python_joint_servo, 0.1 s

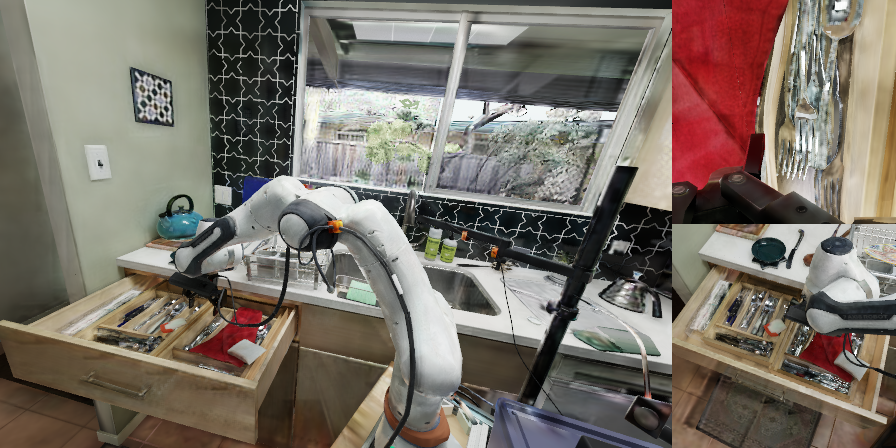R joints 20 36 -12 -95 16 137 60, 700 136 -62, 10 9 -99, 86 49 13, 88. Camera -86 472 529, 57 -77 -29, -78 -61 10
arm.servo_j([0.351, 0.626, -0.206, -1.658, 0.273, 2.399, 1.052])
arm.gripper.move(0.088)

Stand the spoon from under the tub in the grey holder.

arm.servo_j([0.327, 0.678, -0.194, -1.627, 0.287, 2.441, 1.014])
